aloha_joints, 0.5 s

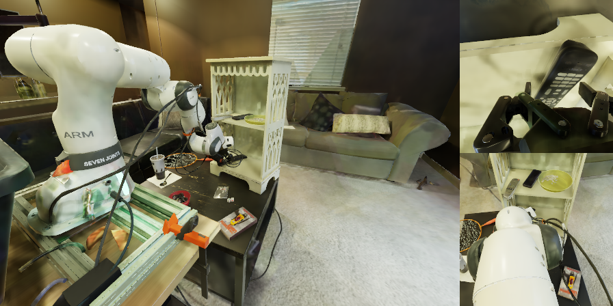R joints 9 95 -5 -55 7 182 18, 779 74 112, 53 2 -85, 19 97 14, 76. Camera -204 -507 674, 79 45 -41, 49 -87 0
[0.155, 1.654, -0.091, -0.968, 0.114, 3.185, 0.311, 0.89]

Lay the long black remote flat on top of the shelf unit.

[0.171, 1.704, -0.117, -0.890, 0.119, 3.164, 0.331, 0.89]
